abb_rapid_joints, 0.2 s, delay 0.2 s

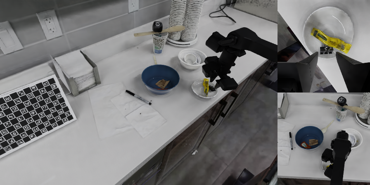R joints -8 127 123 -83 0 -70, 437 -61 49, 5 -2 -100, 88 -47 5, 39. Camera 210 570 605, 53 -43 -74, -62 -78 1
MoveAbsJ [-7.7,127.3,123.1,-82.7,0.4,-70.0], vmax, fine, tool0;
g_MoveTo 39.3;

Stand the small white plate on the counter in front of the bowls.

MoveAbsJ [-8.2,129.8,125.8,-84.9,0.5,-70.0], vmax, fine, tool0;
g_MoveTo 39.2;
